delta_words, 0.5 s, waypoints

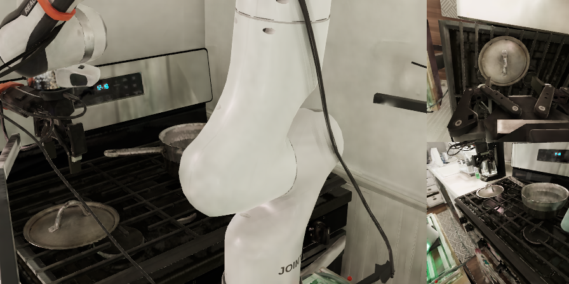R -303 417 933, 0 100 2, -72 -1 69, 88. Camera 623, 0 37 93, 100 1 0

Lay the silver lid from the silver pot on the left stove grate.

R right 4 up 8 near 4 tipnear 1 tipright 1 close 1
